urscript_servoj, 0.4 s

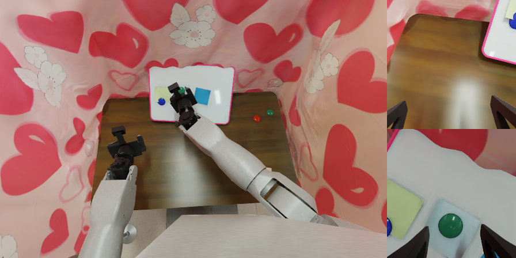R joints -16 -3 47 66 -8 -14 -25, 644 116 197, 90 21 -39, 34 -89 30, 54. L joints -29 14 1 -108 26 29 -21, 414 333 186, 72 20 -66, 25 -97 -1, 89. Torso joints -61. Base. Head 0 69. Camera 160 60 958, 37 0 -93, -1 -100 0
servoj([-0.2863, -0.0556, 0.8277, 1.1489, -0.1400, -0.2502, -0.4394]) # right
rq_move(101) # right
servoj([-0.5003, 0.2436, 0.0138, -1.8874, 0.4549, 0.5005, -0.3623]) # left
rq_move(2) # left
set_torso([-0.061])
set_base([0.000, 0.000, 0.0000])
set_head([0.0000, 1.1994])

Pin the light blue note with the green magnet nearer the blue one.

servoj([-0.1595, -0.1484, 0.8398, 1.3956, -0.1323, -0.3557, -0.4847]) # right
rq_move(98) # right
rq_move(0) # left
set_base([0.000, 0.000, -0.0005])
